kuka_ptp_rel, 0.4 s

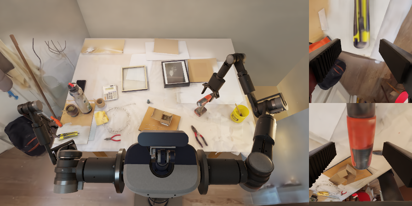R joints -19 61 44 -58 73 113 79, 555 -325 188, -15 22 -96, -82 -57 0, 73. L joints -106 -60 61 -109 -31 136 90, 320 706 105, 3 -7 -100, -97 -25 -1, 60. Camera -165 15 1293, 52 2 -85, 1 -100 -1

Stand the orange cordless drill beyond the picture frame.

R: PTP_REL {A1 -2.29, A2 0.03, A3 -0.38, A4 -1.40, A5 -0.27, A6 -1.93, A7 0.63}
R: GRIP(74.8)
L: GRIP(61.7)
